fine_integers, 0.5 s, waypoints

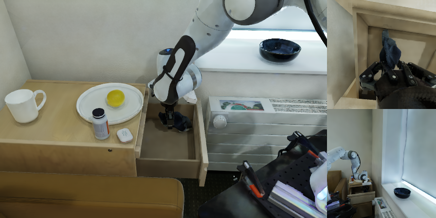R 603 112 80, -2 -3 -100, -88 48 1, 37. Camera -71 564 829, 66 -41 -64, -53 -85 0
60290,11240,8015,15857,-26699,190,3677

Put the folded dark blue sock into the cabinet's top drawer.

60686,12116,5296,15928,-27085,53,0
